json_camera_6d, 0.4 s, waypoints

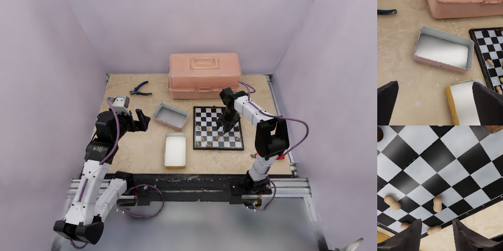R 184 22 990, 1 46 89, 76 58 -31, 36. L -221 -36 809, 30 -60 74, 95 9 -31, 89. Camera 962, 1 -48 -88
{"right": {"position": [0.184, 0.022, 0.990], "rotation": [0.652, -0.676, 0.344, 0.758, 0.576, -0.307], "gripper": 0.036}, "left": {"position": [-0.221, -0.036, 0.809], "rotation": [-0.119, -0.794, -0.596, 0.947, 0.090, -0.310], "gripper": 0.089}}

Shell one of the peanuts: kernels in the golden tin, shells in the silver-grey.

{"right": {"position": [0.176, 0.049, 1.030], "rotation": [0.690, -0.632, 0.352, 0.724, 0.603, -0.337], "gripper": 0.036}, "left": {"position": [-0.221, -0.036, 0.809], "rotation": [-0.119, -0.794, -0.596, 0.947, 0.090, -0.310], "gripper": 0.089}}
